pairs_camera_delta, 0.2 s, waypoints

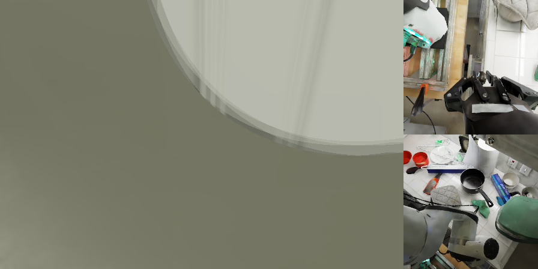R -633 -239 2012, -8 98 19, -96 -13 24, 31. Camera 964, 0 -84 -54

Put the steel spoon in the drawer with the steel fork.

position x=+8 y=+22 z=+24 rotation rx=-1.6 ry=-0.9 rz=-2.2 grip=-31
